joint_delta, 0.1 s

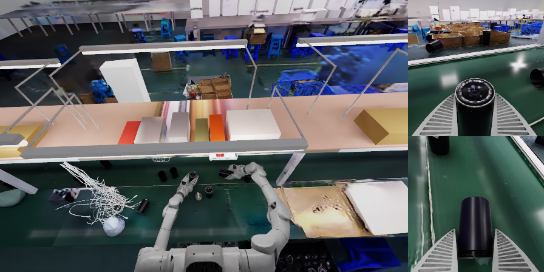R joints -30 -45 -45 -71 4 -15 58, 641 -192 36, 32 49 -81, 94 -27 20, 66. L joints 80 12 10 -114 -6 37 -9, 613 100 75, 84 -32 -43, -36 -93 0, 67. Camera -46 -21 1320, 66 1 -75, -2 -100 -3

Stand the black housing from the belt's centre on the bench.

R501500498499497497499460 L497503493451495551497459
